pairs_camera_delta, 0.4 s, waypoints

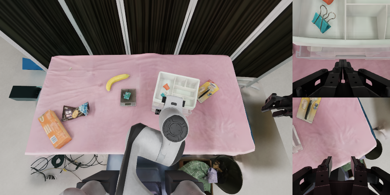R 482 53 505, -1 36 93, 88 44 -17, 35. L 109 77 680, 10 -2 100, 97 21 -9, 1. Camera 839, 0 -36 -93

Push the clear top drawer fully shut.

R: position x=+0 y=+0 z=+0 grip=+1 | L: position x=+10 y=-23 z=+7 rotation rx=+1.0 ry=-0.3 rz=+0.1 grip=-1
